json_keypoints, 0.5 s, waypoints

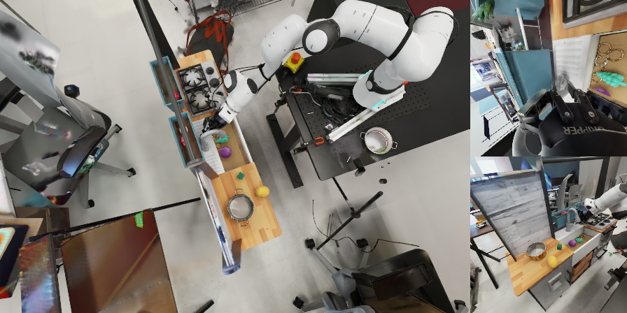R 760 -86 85, 71 18 -68, -69 5 -72, 37. Camera 733 306 1244, -6 -19 -98, -96 29 0
{"arm": {"points": [673.8, -106.9, 165.8, 779.2, -87.2, 104.9, 739.9, -84.4, 64.2]}}

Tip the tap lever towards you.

{"arm": {"points": [663.2, -103.0, 154.8, 768.5, -83.9, 93.7, 729.6, -80.5, 53.5]}}
